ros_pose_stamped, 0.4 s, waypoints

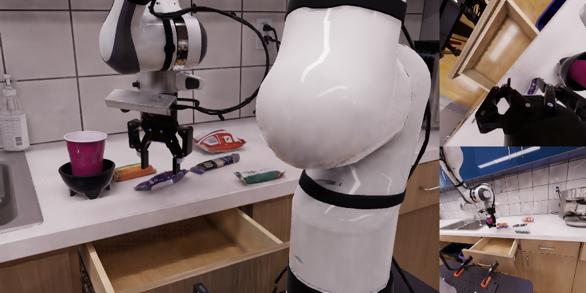R 493 40 263, 2 2 -100, 75 67 3, 71. Camera -309 310 568, 85 -44 -29, -46 -89 0
pose: {position: {x: 0.4933, y: 0.0402, z: 0.2627}, orientation: {x: 0.408, y: 0.913, z: 0.013, w: 0.007}}
gripper: {position: 0.0715}

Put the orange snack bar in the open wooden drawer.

pose: {position: {x: 0.6647, y: 0.0588, z: 0.2608}, orientation: {x: 0.645, y: 0.764, z: -0.002, w: 0.000}}
gripper: {position: 0.0721}
